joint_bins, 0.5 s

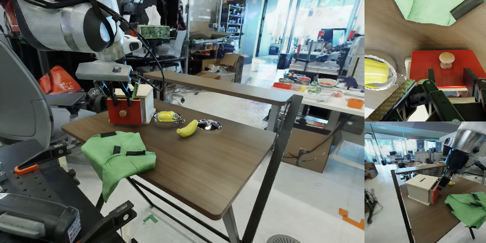R joints 3 34 16 -125 -21 177 -6, 572 254 95, 26 22 -94, -66 75 -1, 44. Camera 239 -348 323, 66 64 -40, 71 -71 3

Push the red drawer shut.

130 132 129 137 128 123 129 127
